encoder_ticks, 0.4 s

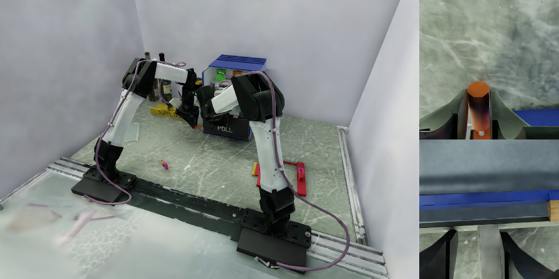R joints 49 115 75 -2 46 28, 404 -12 100, 88 -9 -47, -6 -99 8, 28. L joints -20 132 108 -67 -10 -108, 429 153 37, 5 15 -99, 100 -1 5, 14. Camera -447 -266 627, 77 29 -58, 35 -94 0
2604,3357,2904,2021,2571,2362,28,1819,3549,3279,1290,1940,814,14

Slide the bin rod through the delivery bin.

2603,3359,2903,2019,2570,2360,27,1830,3542,3266,1290,1930,826,26
